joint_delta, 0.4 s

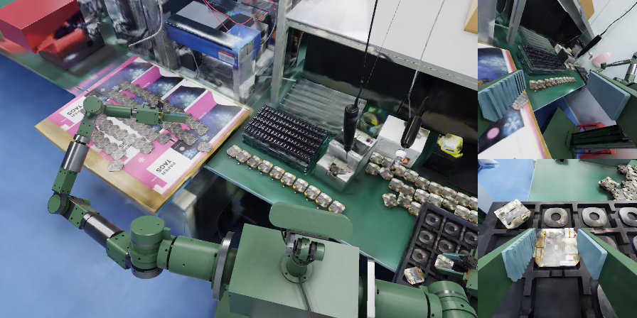R joints 68 48 -120 -117 34 -43 35, 237 -491 69, 30 65 -70, 94 -34 8, 50. L joints 31 25 -59 -83 -136 75 17, 494 458 248, 32 -91 -25, -69 -41 60, 80. Camera -264 66 1119, 58 14 -80, 23 -97 0

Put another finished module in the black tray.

R485481509502495515492510 L500502502497501500499501
